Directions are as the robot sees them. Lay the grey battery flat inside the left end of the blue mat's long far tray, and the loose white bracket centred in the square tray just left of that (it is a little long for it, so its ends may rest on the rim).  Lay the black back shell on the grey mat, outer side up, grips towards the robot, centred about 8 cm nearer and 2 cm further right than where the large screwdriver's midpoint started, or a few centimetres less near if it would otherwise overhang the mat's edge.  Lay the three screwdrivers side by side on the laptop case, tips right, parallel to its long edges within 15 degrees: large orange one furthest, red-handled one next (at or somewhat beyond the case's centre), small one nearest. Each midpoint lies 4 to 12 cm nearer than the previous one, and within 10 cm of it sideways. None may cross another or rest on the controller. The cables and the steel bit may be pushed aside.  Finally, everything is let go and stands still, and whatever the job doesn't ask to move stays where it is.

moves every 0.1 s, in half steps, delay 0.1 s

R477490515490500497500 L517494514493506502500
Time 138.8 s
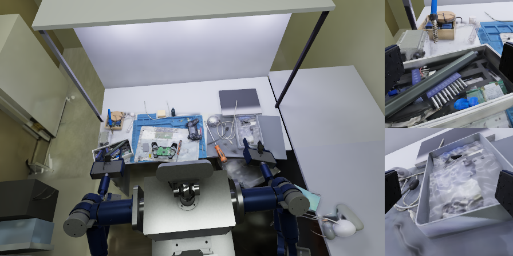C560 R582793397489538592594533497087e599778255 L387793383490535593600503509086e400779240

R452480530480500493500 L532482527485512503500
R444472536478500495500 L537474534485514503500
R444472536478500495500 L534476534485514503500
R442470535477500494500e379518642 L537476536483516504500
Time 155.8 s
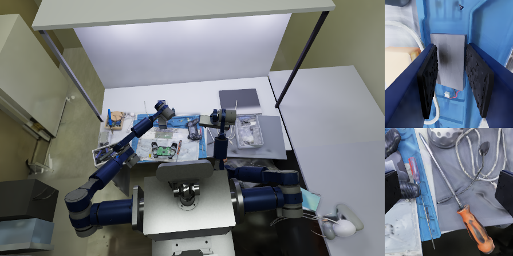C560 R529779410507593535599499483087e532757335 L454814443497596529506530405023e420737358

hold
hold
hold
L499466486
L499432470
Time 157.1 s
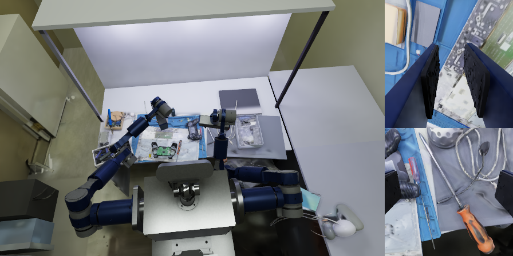C560 R529779410507593535599499483087e532757335 L451801430494598520539520410021e415740358

L485498464491466495500
L487498466491468495500
L488498467489468494500
L487498466492466494500
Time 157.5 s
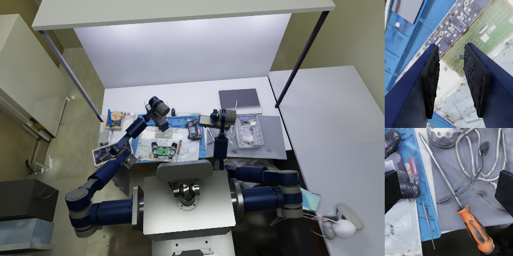C560 R529779410507593535599499483087e532757335 L448800423495599512561512422021e415743357

L487498469494468495500e505524488
L488500474493476496500e508516491
L490500481493480496500
L497500487497488497500
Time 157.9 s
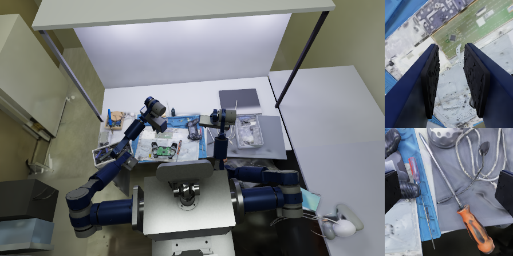C560 R529779410507593535599499483087e532757335 L445800416497600505579505439021e414747355

L498498490498492499500
L496500489497490497500
L496500489497488497500
L496500489497488497500
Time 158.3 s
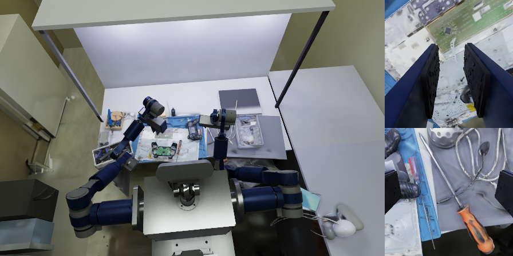C560 R529779410507593535599499483087e532757335 L444800414499600502584502445021e414748354

L496498489497490497500
L496498489497490500500
L497500495497494500500
hold
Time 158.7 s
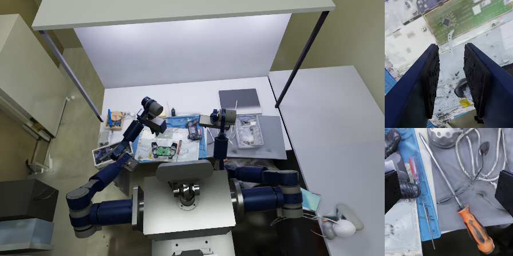C560 R529779410507593535599499483087e532757335 L444800411500600500588500452021e414749353

hold
hold
hold
L500522500
L500538500500502500500
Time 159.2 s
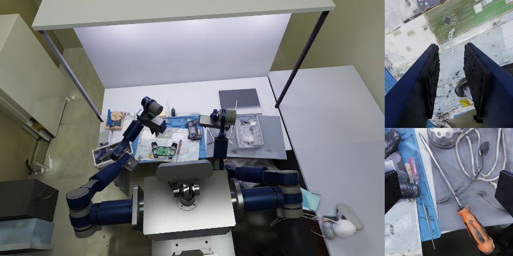C560 R529779410507593535599499483087e532757335 L443800411500600500588500452021e414749353

L500538497
L500526500
L500520500
L500520500
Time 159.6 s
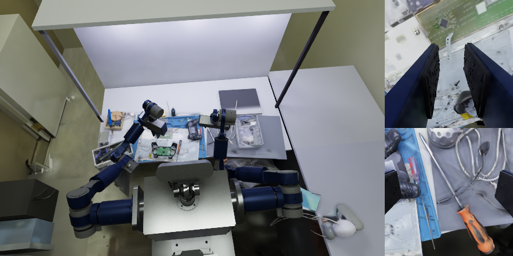C560 R529779410507593535599499483087e532757335 L444807411500600500588499452021e414752352

L498518499
L498514499
L500512500
L500512500
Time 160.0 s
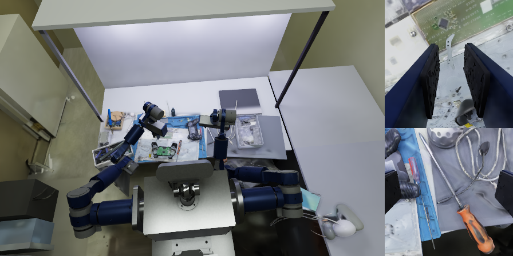C560 R529779410507593535599499483087e532757335 L444810411500600500588499452021e414753351

L500512500
L500512500
L500508500
hold
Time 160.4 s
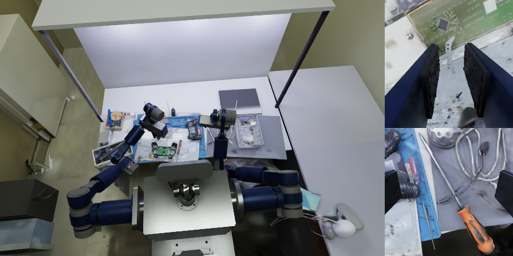C560 R529779410507593535599499483087e532757335 L444812411500600500588499452021e414754351

hold
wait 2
L498504499
L496508499
L496510499
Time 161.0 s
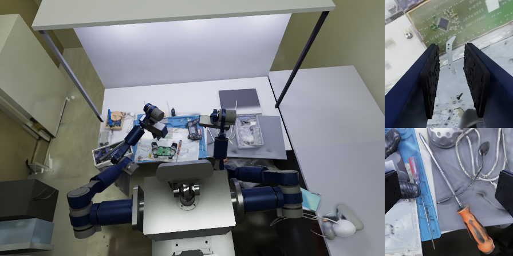C560 R529779410507593535599499483087e532757335 L444813411500600499588499452021e414754350

L497508500
L498508499
L498510499
L500510500
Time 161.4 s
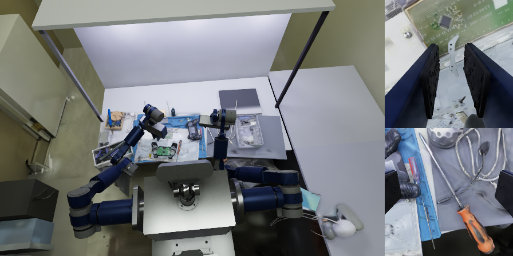C560 R529779410507593535599499483087e532757335 L443815411500600499588499452021e413755350

L500500500
L500500500
L501502498
L501498498
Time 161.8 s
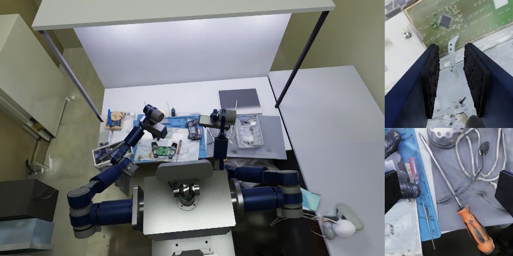C560 R529779410507593535599499483087e532757335 L443815411500600500587500451021e413755350

L498496499
hold
L500500500500500500479
L500500500500500500479
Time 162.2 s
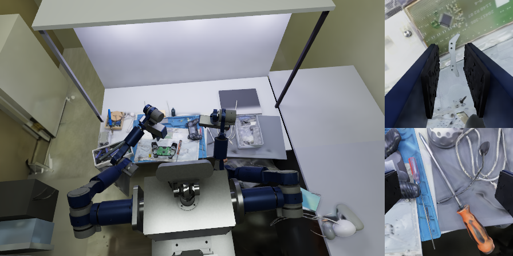C560 R529779410507593535599499483087e532757335 L443815411500600500587500451013e413755350

hold
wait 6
L497474516
L494448532
L494462529503486497496
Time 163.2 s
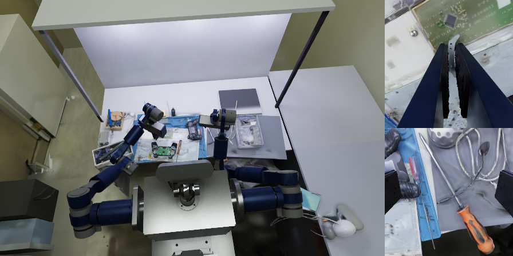C560 R529779410507593535599499483087e532757335 L442812413500600499588500452005e413753351

L496484520504470495496
L495498519503466497496
L495500522504466498496
L494500523505468497496
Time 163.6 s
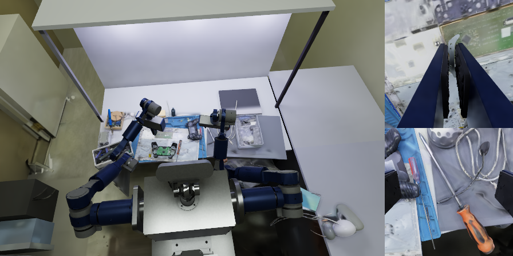C560 R529779410507593535599499483087e532757335 L441809418502600502596499471005e414750353

L494502523504468495496
L492502525504466495496
L492502525504466495496
L491504526503466497496
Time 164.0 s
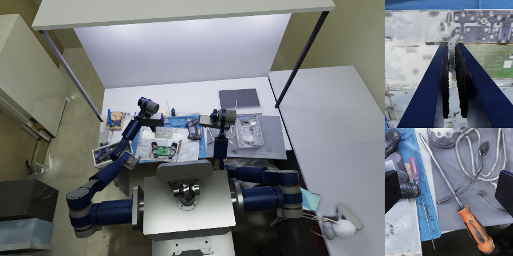C560 R529779410507593535599499483087e532757335 L439809423504600506600496497005e414749353

L492502525503466497496
L492502525504466495496
L492504525504468495496
L492502525504468495496
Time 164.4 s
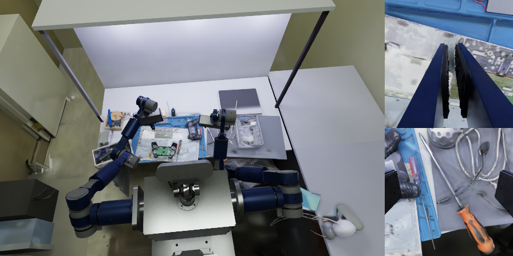C560 R529779410507593535599499483087e532757335 L437810428505599509597493523005e415747354

L494502526505466497496
L491504526504466498496
L492504525503468497496
L496500515503482497496
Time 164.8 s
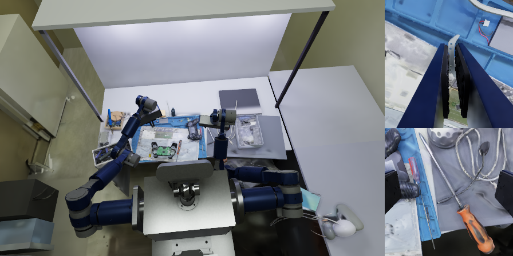C560 R529779410507593535599499483087e532757335 L436811433504599513589490544005e416745355

L497498513503484497496
L494502516503478497496
L493504515501480498496
L498500509501490498496
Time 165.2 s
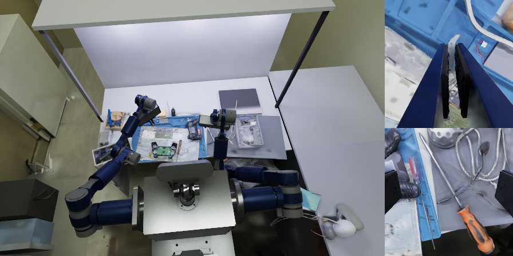C560 R529779410507593535599499483087e532757335 L434811437504599515579487560005e416743356

L498498509501492498496
L498502509501486498496
L497502510501484498496
L498500512501486498496
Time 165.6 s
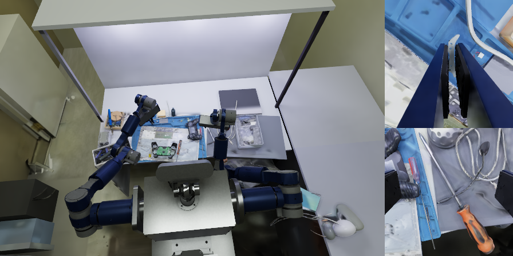C560 R529779410507593535599499483087e532757335 L434812439504599517573486567005e416741356

L497500510501488498496
L498500506
hold
hold
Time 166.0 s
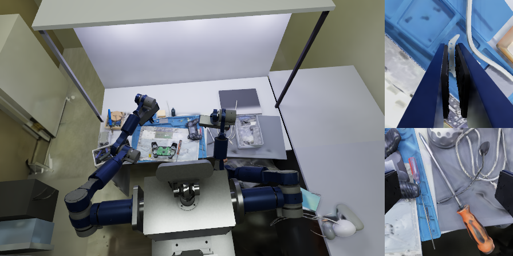C560 R529779410507593535599499483087e532757335 L433812440503598517568485572005e417740357

hold
L503504503
L502508504
L501506506
L501508506
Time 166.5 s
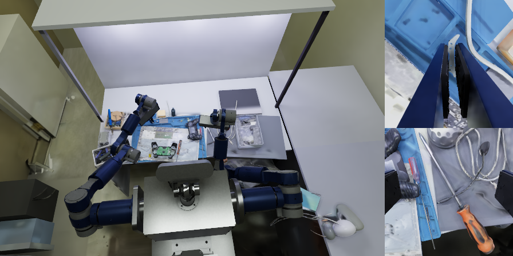C560 R529779410507593535599499483087e532757335 L433813441503598518568485572005e417739357

L502508507
L503508505
L502508504
L502510501
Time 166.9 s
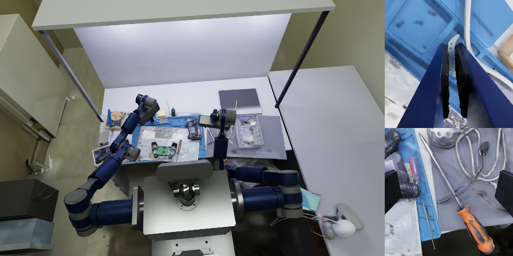C560 R529779410507593535599499483087e532757335 L433815442503598518568485572005e417736358

L502508504
L500500500
L500500500
L498508496
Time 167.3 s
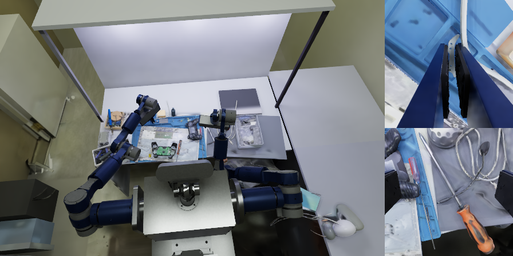C560 R529779410507593535599499483087e532757335 L434815442503598518568485571005e418735358

hold
L500500500499500502514e502486504
L500500500499500502510e502486504
L500498500500500500506
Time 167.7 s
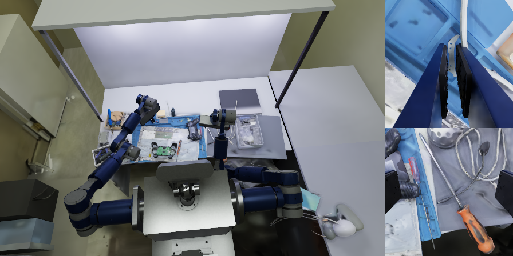C560 R529779410507593535599499483087e532757335 L434816443503598518568485571007e418735359

L500500500500500500506
L500502497500500500506
L501470493500500500506
L502442486499500502506e501520493
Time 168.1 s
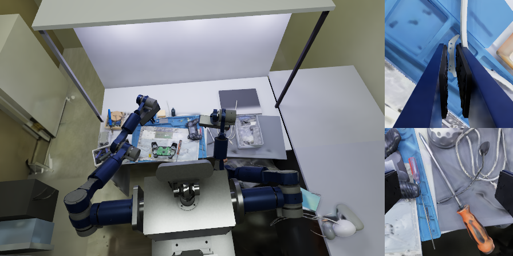C560 R529779410507593535599499483087e532757335 L434816443503598518568484571007e418736358

L500500500500500500506
L500500500500500500506
L496496502500500500506
L500496500500500500506
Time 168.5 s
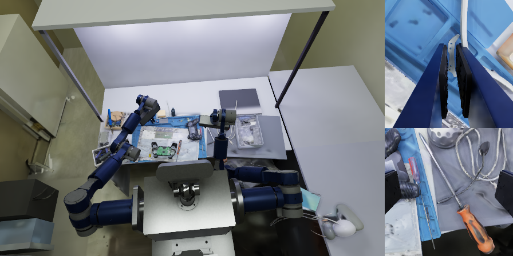C560 R529779410507593535599499483087e532757335 L434816443503598518568485572007e418735358

L500498500500500500506
L500500500500500500506
L500500500500500500506
L499498502500500500506
L499498502502500501506
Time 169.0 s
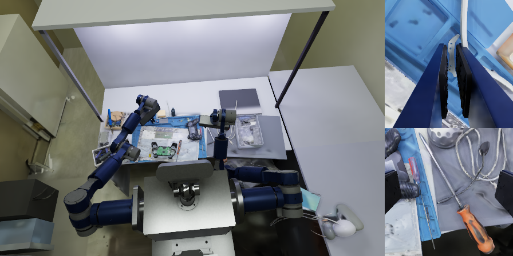C560 R529779410507593535599499483087e532757335 L434816443503598518568485572007e417735358

L500500500502500501506e500510497
L500502497500500500506
L500500500500500500506
L500500500500500500506
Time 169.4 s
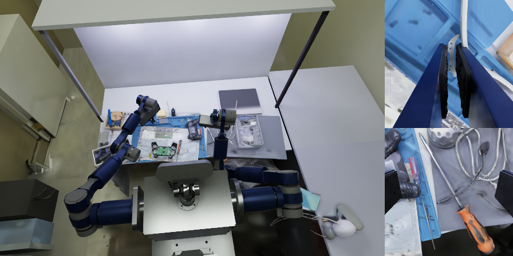C560 R529779410507593535599499483087e532757335 L434816443503598519568484572007e417736358

L502498501500500500506
L500500500500500500506
L499498502500500500506
L501502498500500500506
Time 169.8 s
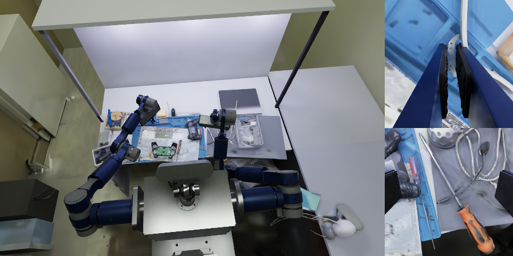C560 R529779410507593535599499483087e532757335 L434815443503598518568484572007e417736358

L502498501500500500506
L500500500500500500506
L499498502500500500506
L498504499500500500506
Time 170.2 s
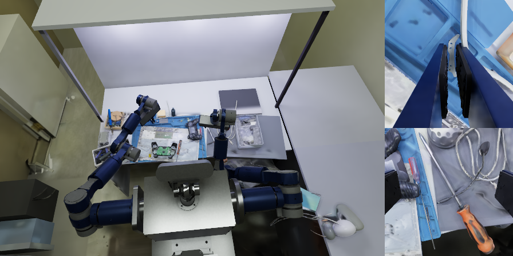C560 R529779410507593535599499483087e532757335 L434815443503598518568484572007e417736358

L500500500500500500506
L500500500500500500506
L502498501501500498506
L500502497500500500506
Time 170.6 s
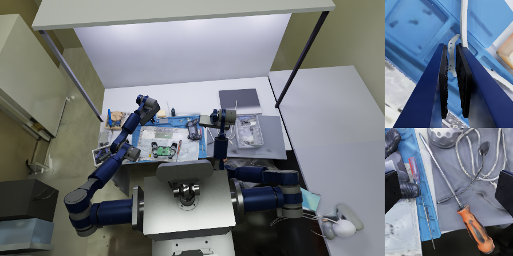C560 R529779410507593535599499483087e532757335 L434815443503598519568484572007e417736358

L498502499500500500506
L500500500500500500506
L502500501500500500506
L499500502500500500506
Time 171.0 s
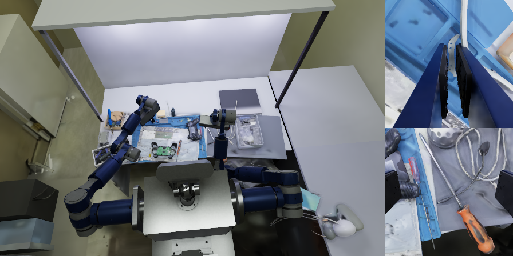C560 R529779410507593535599499483087e532757335 L434815443503598519568484572007e417737358

L500498500500500500506
L500500500500500500506
L500502500500500500506
L500500500500500500506
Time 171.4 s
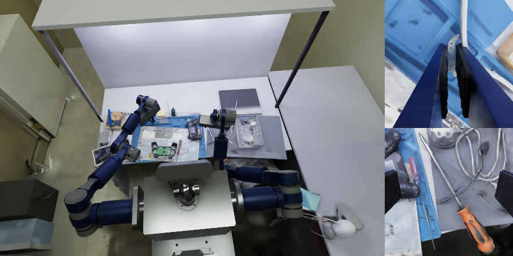C560 R529779410507593535599499483087e532757335 L434815443503598519568484572007e417737358

R500500500500500500460 L500484497
R500500500500500500460 L499468494
R500500500500500500464 L503454481497500500540
L500500500500500500540
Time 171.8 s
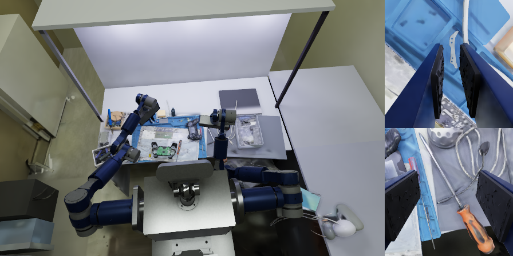C560 R529779410507593535599499483044e532757335 L434811441503598518568485572024e417738358

R500500500500500500514 L500500500500500500534
R500500500500500500520 L501484496500500500519
R500500500500500500507 L502490501500500500505
hold
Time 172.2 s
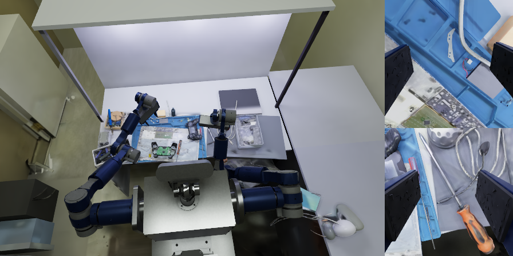C560 R529779410507593535599499483050e532757335 L433809441503598518568485572069e417739357

hold
hold
hold
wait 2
R500500500500500500478 L503472487
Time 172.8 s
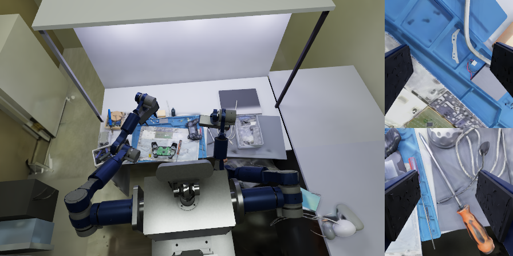C560 R529779410507593535599499483050e532757335 L433810441502598517568486572070e417739357

R500500500500500500478 L506446474
R500500500500500500492 L506454474
R498510496497514503500 L507472480506514502500
R495520493492528506500 L507484485511530506500
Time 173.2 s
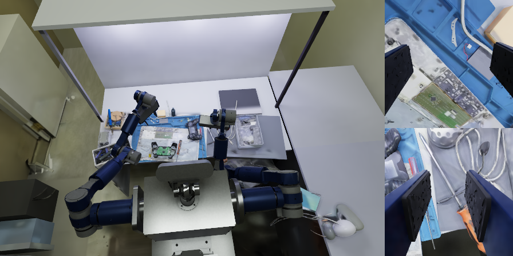C560 R528779410507593535598500481030e532757335 L435800437503598519570484570070e417743356

R494524492491532508500 L507492482512534507500
R495524491491532508500 L507490485512532507500
R494524492492530506500 L507492482512532507500
R494524492492530506500 L507488482512534507500
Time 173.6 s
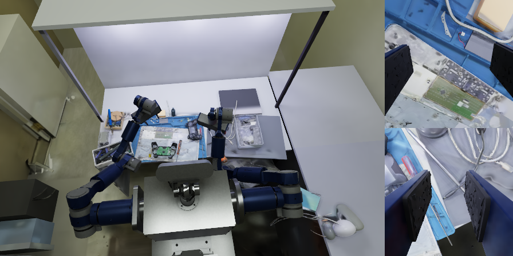C560 R527784408509596527591503458029e529755334 L437797434504596527585483549070e416752351

R494522492491532508500 L508490481512534507500
R494524492491532508500 L510488482514534509500
R492522491491530508500 L509490479512534507500
R493522489492530506500 L509490479512534507500
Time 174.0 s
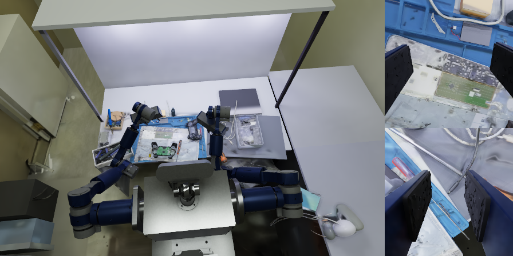C560 R526789406509598518577504437029e527752333 L439794430507593535596484523070e412759347

R494522492494532508500 L509490479512534507500
R494524492492532509500 L511488481512534507500
R494524492491530508500 L510488482512534507500
R494522492492530506500 L510488482512534507500
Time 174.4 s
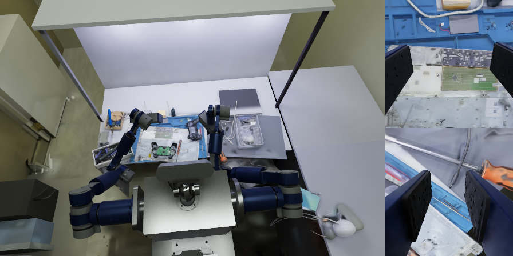C560 R525794405507599511561505421029e525750333 L441791427511591541599488499070e407764344

R494520492492530506500 L508490481512530507500
R495518493492524506500 L507492485509526505500e486514486
R497514495496518505500 L506494489507520504500
R497508497497510503500 L502496494504510501500
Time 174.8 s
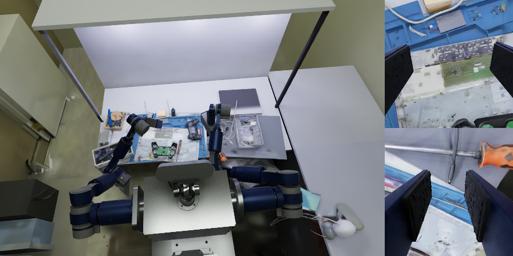C560 R524799403504600504541502409029e524748335 L444788423517587546596495473070e402767341

R497506497497508503500 L502498494503510503500
R498508499497510503500 L504496493505512504500
R497508497497512503500 L504496493506512502500
R498508496496512502500 L504494493506512502500
